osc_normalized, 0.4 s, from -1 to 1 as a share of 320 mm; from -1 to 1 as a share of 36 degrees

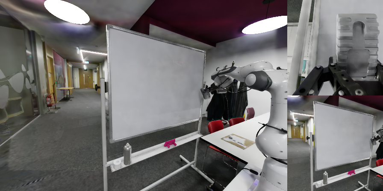R 632 -415 523, 77 -10 -63, 11 99 -1, 56. Camera -37 808 639, 86 -50 -14, -50 -87 4

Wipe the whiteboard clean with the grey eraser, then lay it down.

[-0.240, -0.076, -0.630, 0.038, 0.570, -0.004, 0.64]
